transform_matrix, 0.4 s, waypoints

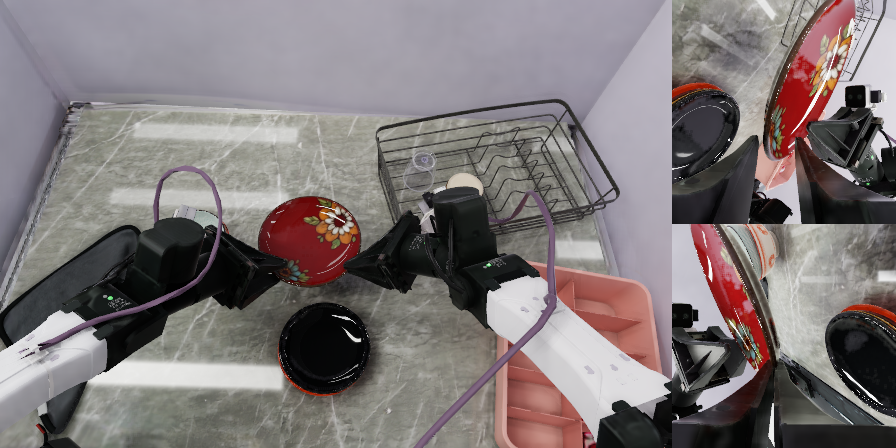R 315 -68 166, 40 73 -56, -28 -49 -83, 4. L 296 55 173, 62 -53 -58, 45 -37 81, 32. Camera 4 -38 827, 49 0 -87, 3 -100 2
right matrix: 0.874 -0.281 0.398 0.315 -0.487 -0.485 0.727 -0.068 -0.011 -0.828 -0.560 0.166; gripper: 0.004
left matrix: 0.644 0.447 0.621 0.296 0.765 -0.371 -0.527 0.055 -0.005 0.814 -0.580 0.173; gripper: 0.032

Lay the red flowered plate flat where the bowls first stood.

right matrix: 0.954 -0.181 0.240 0.294 -0.301 -0.580 0.757 -0.051 0.002 -0.794 -0.608 0.152; gripper: 0.000
left matrix: 0.644 0.460 0.611 0.273 0.765 -0.379 -0.520 0.073 -0.007 0.803 -0.596 0.186
